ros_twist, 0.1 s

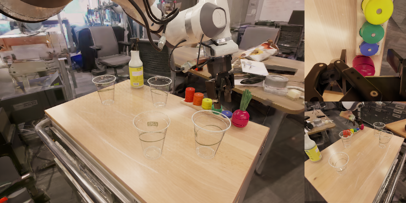R 766 -149 56, -5 -28 -96, 100 -9 -3, 70. Camera 216 -332 355, 64 61 -47, 68 -73 -2

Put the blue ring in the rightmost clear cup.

twist: {linear: {x: 0.002, y: -0.008, z: -0.036}, angular: {x: 0.00, y: 0.00, z: 0.00}}
gripper: {position: 0.070}
